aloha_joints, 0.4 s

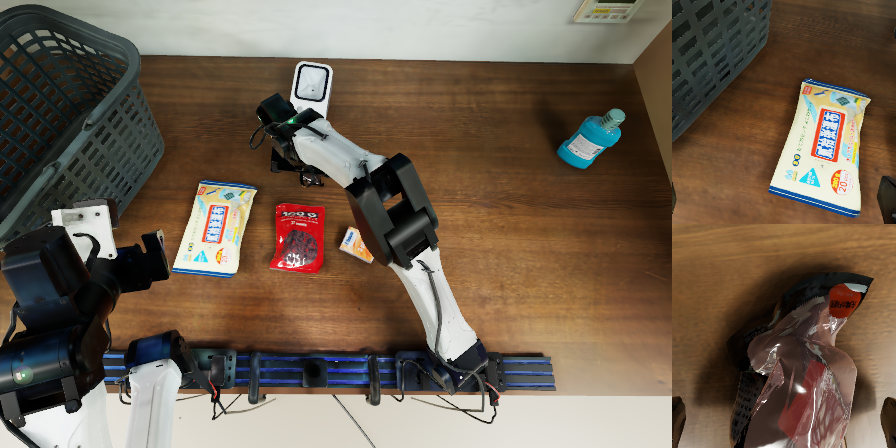R joints 37 138 111 -48 14 43, 440 34 17, 33 -4 -94, -10 -99 1, 90. L joints 15 29 53 -66 4 3, 167 280 256, 73 14 -67, 19 -98 1, 95. Camera -29 -26 843, 37 -1 -93, 1 -100 1
[0.262, 0.501, 0.921, -1.149, 0.063, 0.050, 0.99, 0.649, 2.412, 1.929, -0.846, 0.236, 0.744, 0.94]

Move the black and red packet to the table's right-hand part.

[0.262, 0.501, 0.921, -1.149, 0.063, 0.050, 1.00, 0.648, 2.414, 1.927, -0.848, 0.235, 0.743, 0.94]
